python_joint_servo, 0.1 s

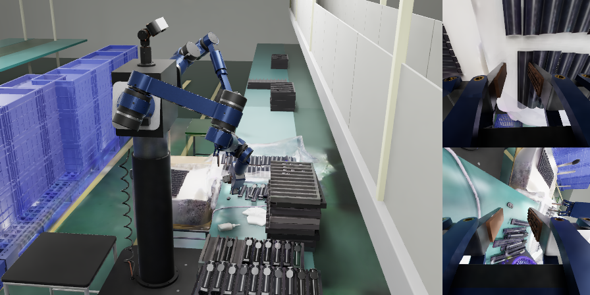R joints -20 68 -91 -71 -28 39, 279 45 83, -21 67 -71, -23 67 70, 39. L joints 46 8 -123 114 -42 31, 199 451 22, 0 0 -100, 100 0 0, 35. Camera 430 -1775 928, -10 93 -34, 99 11 0
right.servo_j([-0.358, 1.191, -1.587, -1.240, -0.492, 0.676])
right.gripper.move(0.039)
left.servo_j([0.797, 0.141, -2.154, 1.989, -0.731, 0.536])
left.gripper.move(0.035)

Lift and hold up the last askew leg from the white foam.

right.servo_j([-0.362, 1.198, -1.574, -1.224, -0.498, 0.664])
right.gripper.move(0.040)
left.servo_j([0.799, 0.147, -2.148, 1.992, -0.730, 0.534])
left.gripper.move(0.036)
